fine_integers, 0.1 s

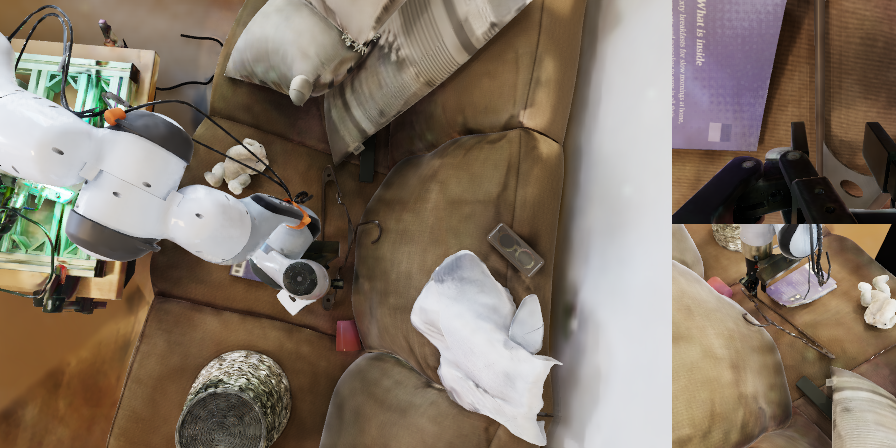R 568 -209 192, 10 1 -99, 99 4 10, 37. Camera 612 -225 1406, -2 15 -99, 100 10 0
56834,-20892,19239,21285,22106,1175,3665

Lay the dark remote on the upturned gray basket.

56301,-16545,24746,21452,22262,1376,5547
